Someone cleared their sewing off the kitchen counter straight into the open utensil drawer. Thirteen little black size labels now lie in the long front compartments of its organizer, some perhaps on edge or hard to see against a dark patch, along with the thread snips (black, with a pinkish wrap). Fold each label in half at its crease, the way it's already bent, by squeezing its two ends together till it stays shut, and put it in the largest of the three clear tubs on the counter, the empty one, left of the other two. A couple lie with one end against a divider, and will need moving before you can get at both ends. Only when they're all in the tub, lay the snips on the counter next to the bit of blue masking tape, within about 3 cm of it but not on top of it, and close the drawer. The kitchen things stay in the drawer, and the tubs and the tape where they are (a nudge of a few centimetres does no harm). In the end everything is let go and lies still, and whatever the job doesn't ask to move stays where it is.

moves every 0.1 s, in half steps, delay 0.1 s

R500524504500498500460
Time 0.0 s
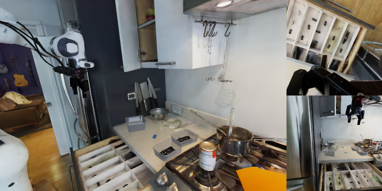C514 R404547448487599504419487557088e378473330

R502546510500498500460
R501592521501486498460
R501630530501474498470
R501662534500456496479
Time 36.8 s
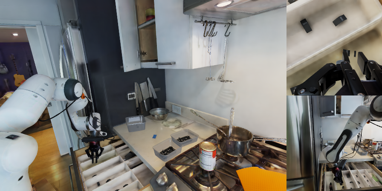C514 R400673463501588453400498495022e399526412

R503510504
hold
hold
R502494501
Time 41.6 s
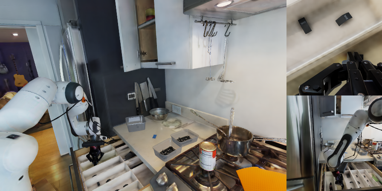C514 R400680460503588453400500495006e398529413

R498488504
R498480508
R499476511
R498472513
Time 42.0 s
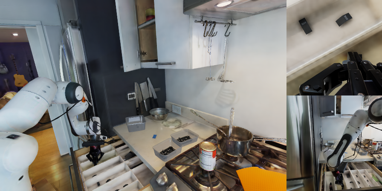C514 R400679460503588453400500495005e398529413

R497476510
R496478507
R496482503
R497482501
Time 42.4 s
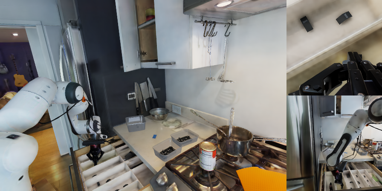C514 R400678461503588453400500495005e398529413

R497484501
R497484501
R497484501
R497488501
R498492499
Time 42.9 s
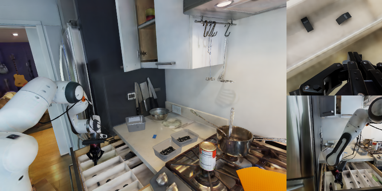C514 R400677462503588453400500495004e398529413

R499498497
R498502495
R498502495
R498502495
R498502495
R499502497
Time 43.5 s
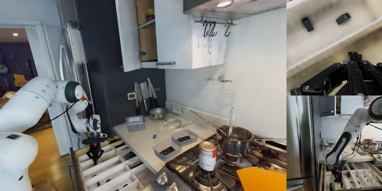C514 R400676462503588452400500494004e398528413

hold
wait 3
R502476501
R504452500
R516406503504500500496
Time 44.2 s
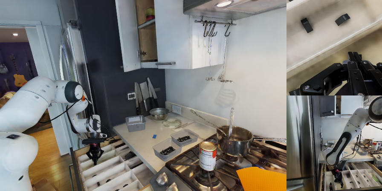C514 R400675462502588453400500495004e398525412

R525368503506498501496
R547344508523494507496
R562334510537488511496
R576348513554482517496
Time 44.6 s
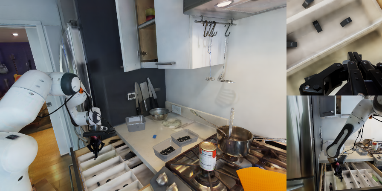C514 R406657466501592461400498492004e401513405

R584366510564480520496
R587394509569478523496
R587414509572476522496
R587432513574474523496
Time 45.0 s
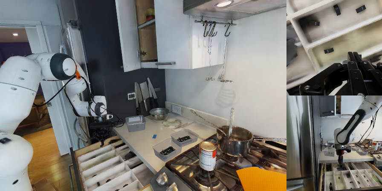C514 R420639472492600494402491480004e409496389

R586444520574474521496
R591454527574474518496
R598462537574474518496
R610472549575476519496
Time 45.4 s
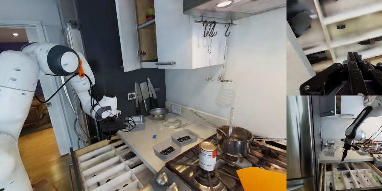C514 R434631474478593529407490464004e424493375

R618484564577476520497
R632502580574480523497
R645516600573484524497
R632532603557490521497
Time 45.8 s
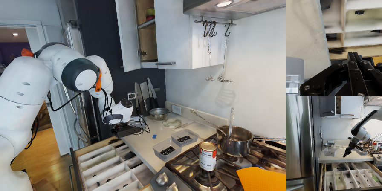C514 R452629477466578553413496450004e446505362

R615544598543492517497
R581546584527496509497
R557542570515498505497
R536536553508498502497
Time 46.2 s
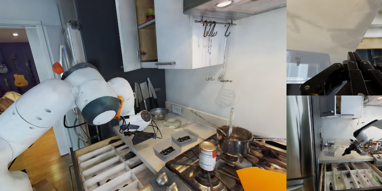C514 R465635486460565564414498448004e460523357

R529532541
R524528532
R522524524
R520520519
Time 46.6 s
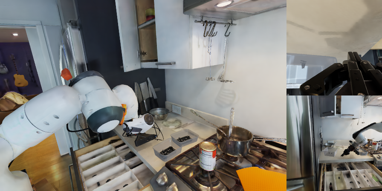C514 R467639489459564565414498448004e461529359

R517516515
R515512514
R515512514
R514510513
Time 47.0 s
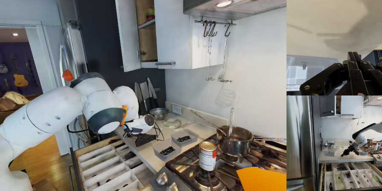C514 R468639489459564565415499448004e462530360

R512510512
R506508510
R504504506
hold
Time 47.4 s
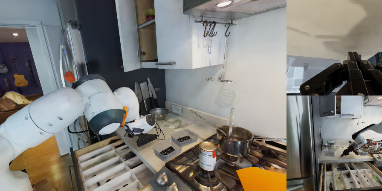C514 R469641491459564565415500447004e462531361

hold
hold
hold
R499498497
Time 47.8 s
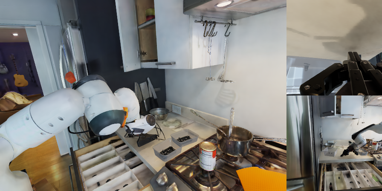C514 R470641491459564565415500447004e462532361

R499498497
R499498497
R499498497
R499498497
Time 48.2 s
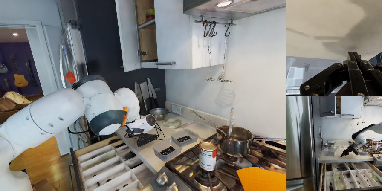C514 R470641491459564565415499447004e462532361

R499498497
R499500497
R499502497
hold
R498504499
R498504499500500500514
R498504499500500500513
R499502497500500500511
R500502496
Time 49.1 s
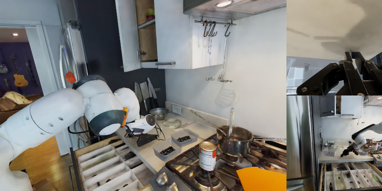C514 R470641491459564565415499447017e462532361

R503494488493504496500
R508484484485508495500
R507478481465520490500
R504474482448530483500
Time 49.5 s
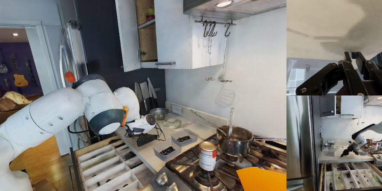C514 R471641490461567563413496450017e458528365

R497470488434536475530
R492464494430540470530
R492462498429542468526
R492464498432544471517
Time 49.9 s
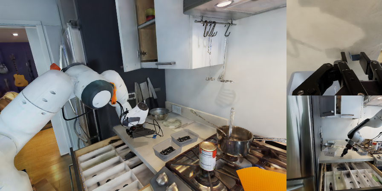C514 R469638491481591538405491471042e440513381

R494476495433544474508
R499490497435544477500
R502508505446538483500
R502522514456532485500
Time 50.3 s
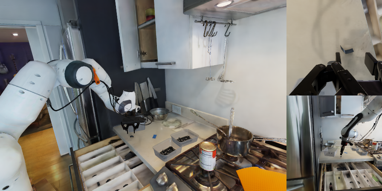C514 R466633490495599511400496491047e424507392

R506530516473520491500
R511536514487510496500
R514536509494504499500
R514532503
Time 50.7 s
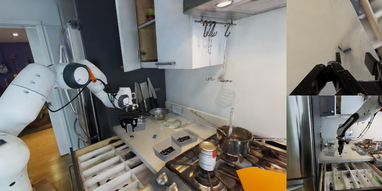C514 R466633492500600501400500499047e418510398

R510526503
R505522504
R500520504
R500516504
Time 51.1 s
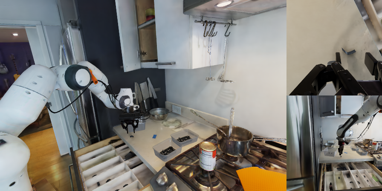C514 R467636492500600500400500500047e419512399

R499508502
hold
R497496501
R498496499
